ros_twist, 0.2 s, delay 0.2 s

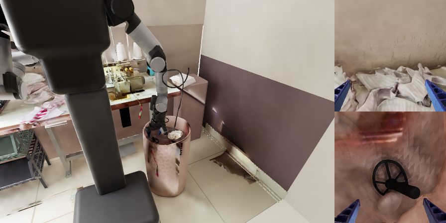R 31 -357 -244, 6 15 -99, -22 97 14, 82. L 442 215 229, 95 -15 -27, -15 -99 2, 103. Camera -855 -107 520, 79 -31 -52, -36 -93 0

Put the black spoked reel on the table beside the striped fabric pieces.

right_twist: {linear: {x: -0.003, y: -0.001, z: 0.001}, angular: {x: 0.00, y: 0.00, z: 0.00}}
right_gripper: {position: 0.082}
left_twist: {linear: {x: 0.000, y: 0.000, z: 0.000}, angular: {x: 0.00, y: 0.00, z: 0.00}}
left_gripper: {position: 0.103}
